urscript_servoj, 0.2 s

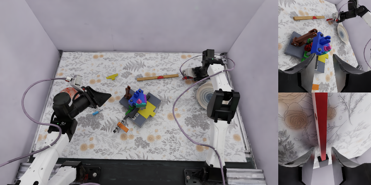R joints -4 152 136 -56 0 -103, 585 -382 17, 32 -3 -95, 94 16 31, 31. L joints -2 64 36 15 37 -39, 328 172 234, 76 -63 -18, -35 -62 71, 34. Camera -5 10 909, 46 2 -89, 2 -100 0
servoj([-0.0740, 2.6536, 2.3724, -0.9739, 0.0057, -1.7922]) # right
rq_move(171) # right
servoj([-0.0403, 1.1153, 0.6353, 0.2538, 0.6529, -0.6734]) # left
rq_move(163) # left

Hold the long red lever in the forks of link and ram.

rq_move(183) # right
rq_move(161) # left
